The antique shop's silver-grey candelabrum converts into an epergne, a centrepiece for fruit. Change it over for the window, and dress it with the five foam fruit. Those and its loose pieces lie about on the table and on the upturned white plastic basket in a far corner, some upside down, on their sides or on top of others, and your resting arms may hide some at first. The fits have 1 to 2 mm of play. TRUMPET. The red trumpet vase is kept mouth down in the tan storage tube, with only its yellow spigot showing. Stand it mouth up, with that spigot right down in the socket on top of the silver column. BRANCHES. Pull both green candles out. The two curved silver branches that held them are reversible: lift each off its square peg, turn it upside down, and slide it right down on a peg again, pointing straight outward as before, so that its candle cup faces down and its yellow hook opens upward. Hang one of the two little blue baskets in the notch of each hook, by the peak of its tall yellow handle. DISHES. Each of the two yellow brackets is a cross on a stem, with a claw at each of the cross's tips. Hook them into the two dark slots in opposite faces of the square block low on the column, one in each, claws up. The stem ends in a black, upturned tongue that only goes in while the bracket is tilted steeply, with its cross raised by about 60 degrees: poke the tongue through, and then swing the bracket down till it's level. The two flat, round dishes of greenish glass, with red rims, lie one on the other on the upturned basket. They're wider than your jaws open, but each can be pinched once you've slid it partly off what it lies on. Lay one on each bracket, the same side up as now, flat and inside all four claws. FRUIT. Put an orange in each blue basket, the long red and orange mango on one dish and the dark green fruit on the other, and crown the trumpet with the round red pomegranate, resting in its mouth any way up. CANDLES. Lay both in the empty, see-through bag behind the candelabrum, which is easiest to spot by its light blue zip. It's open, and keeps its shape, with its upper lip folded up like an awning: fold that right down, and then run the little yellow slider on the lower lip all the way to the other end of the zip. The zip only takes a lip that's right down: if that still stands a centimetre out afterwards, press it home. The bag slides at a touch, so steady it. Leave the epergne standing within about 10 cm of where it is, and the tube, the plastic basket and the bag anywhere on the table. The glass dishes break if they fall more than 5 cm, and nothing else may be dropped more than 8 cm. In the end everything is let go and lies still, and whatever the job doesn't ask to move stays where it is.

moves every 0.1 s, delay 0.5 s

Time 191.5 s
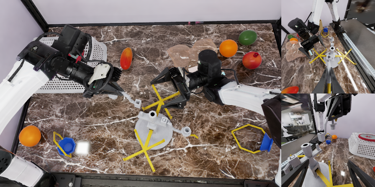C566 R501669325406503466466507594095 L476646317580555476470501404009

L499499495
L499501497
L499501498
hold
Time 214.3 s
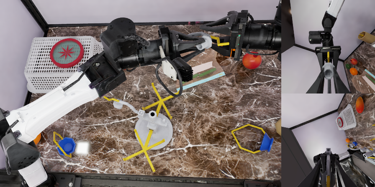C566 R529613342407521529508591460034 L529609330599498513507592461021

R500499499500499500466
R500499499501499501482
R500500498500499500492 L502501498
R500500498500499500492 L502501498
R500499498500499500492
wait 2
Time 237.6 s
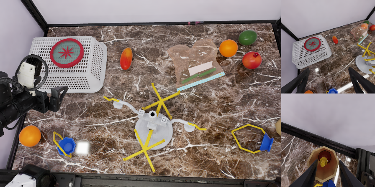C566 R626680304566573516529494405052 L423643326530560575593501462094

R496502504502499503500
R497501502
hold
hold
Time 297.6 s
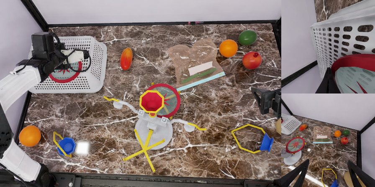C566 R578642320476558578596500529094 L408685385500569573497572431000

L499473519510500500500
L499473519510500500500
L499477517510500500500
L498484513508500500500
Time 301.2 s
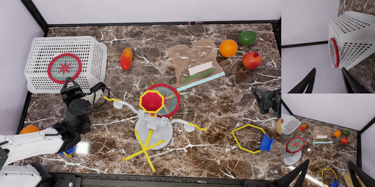C566 R578642320476558578596500529095 L422677343463516592504599485063

hold
hold
hold
L499502503
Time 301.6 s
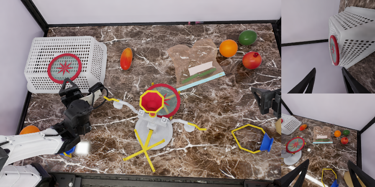C566 R578642320476558578596500529095 L420677342460515590503599485063

L496505506
L490508514
L486510521
L487508528500503499500
L491504531501505498500
L498498528502506498500
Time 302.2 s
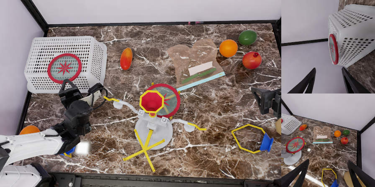C566 R578642320476558578596500529095 L419678342459515590503599485063

L503492526504506497500
L509488520504506497500
L509488515504505497500
L509489511504505498500
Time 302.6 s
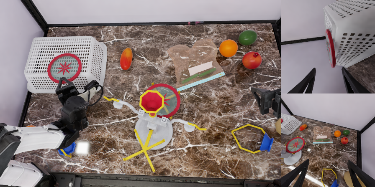C566 R578642320476558578596500529095 L413683347455516588502598483063

L507490510503504498500
L507490510503503498500
L506491509503503498500
L505492508503502498500
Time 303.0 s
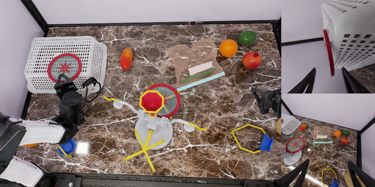C566 R578642320476558578596500529095 L411684351456517588502598482063

L503496505
L502498502
hold
hold
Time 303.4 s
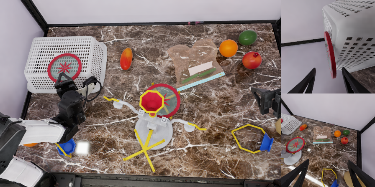C566 R578642320476558578596500529095 L412683352458517589503598483063

L500499500500500500460
L500500500500500500460
L500500500500500500460
L500499500500500500475
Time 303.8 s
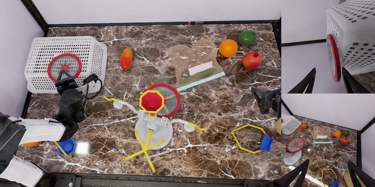C566 R578642320476558578596500529095 L412682354459516590504599485063

L500499500500500500482
L500499500500500500493
L500499500500500500493
L500499500500500500493
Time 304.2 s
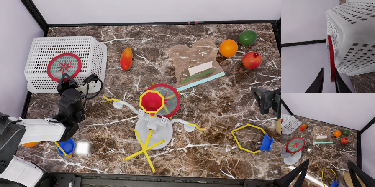C566 R578642320476558578596500529095 L413682354460516590504599484021

hold
hold
hold
hold
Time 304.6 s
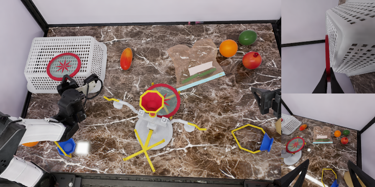C566 R578642320476558578596500529095 L413682354460516590504599484007

L500492498
L500484496
L500477494
L500473492
L505469495504501498494
L512466499507503495494
L522454500512507492493
L530442500516510488493
L534431496520512485493
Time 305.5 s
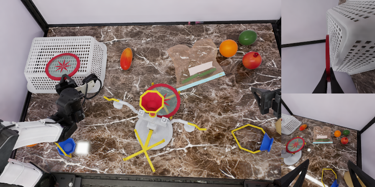C566 R578642320476558578596500529095 L412679353460517590503598483007

L534424494521512483493
L531424489521512482493
L528426486520513482493
L525427482520513481493
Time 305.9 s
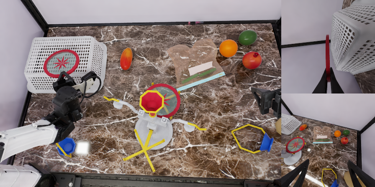C566 R578642320476558578596500529095 L415671352463515592504599485007

L523427479519514481493
L521427475519515481493
L518426472519516480493
L519429466518517480493
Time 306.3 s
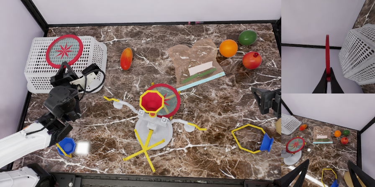C566 R578642320476558578596500529095 L424652350475503597515599500007

L520432462517519480493
L529443456515522480493
L535452452512525481493
L543469450508526482493
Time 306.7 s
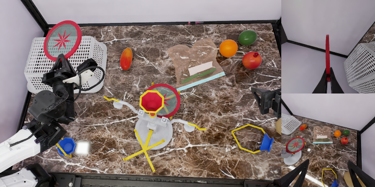C566 R578642320476558578596500529095 L430633344486491599530595513007

L546481450505526484493
L545494451501524486493
L542502452499523487493
L536509450497521487493
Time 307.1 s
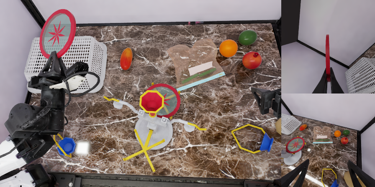C566 R578642320476558578596500529095 L436615333500479598548586519007

L532515449496521488493
L528518446494521489493
L524517445494521490493
L519517443493520490493
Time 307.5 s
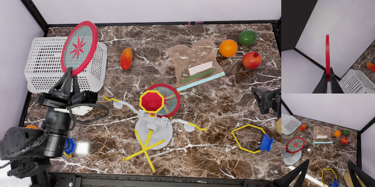C566 R578642320476558578596500529095 L452611317525476594558581505007

L515518443493520491493
L514524445493518495493
L513530447494517499493
L515540456497512506493
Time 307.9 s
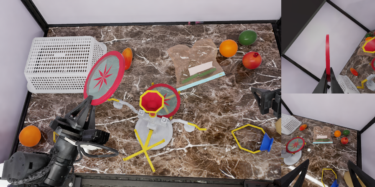C566 R578642320476558578596500529095 L464616299546479586560579487007

L519550462500509512493
L522560476505503520493
L523564485508500524493
L519567497510496527493
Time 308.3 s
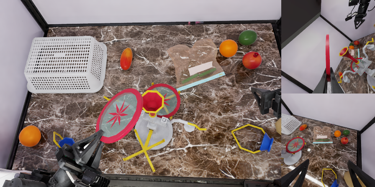C566 R578642320476558578596500529095 L470622280564482575556577471007

L516570505512494530493
L509573512513493532493
L504573518514492533493
L498570518512493529493
